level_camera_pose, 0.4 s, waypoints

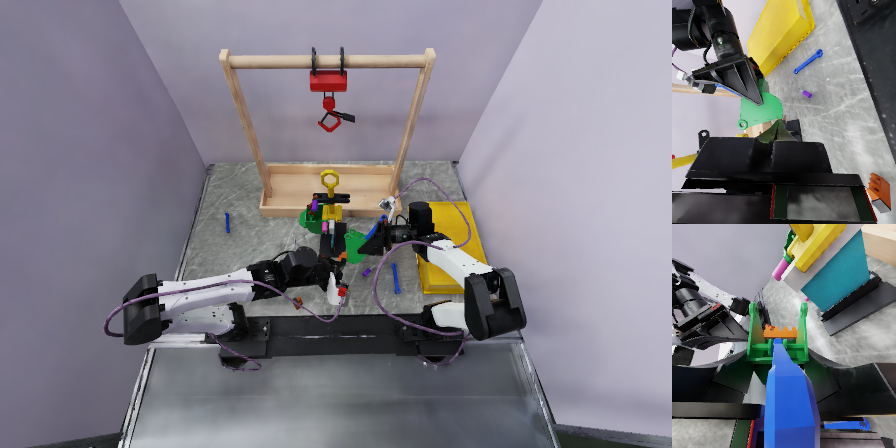R 88 793 407, -97 23 11, 25 71 66, 70. L 19 772 331, 85 46 26, -20 73 -66, 0. Camera 968, 0 85 53, 100 0 0
R522698352403523511525571566070 L505693333585546526480573434000

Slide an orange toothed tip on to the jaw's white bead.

R522699351403524511525572565029 L506698337585546525480572434000
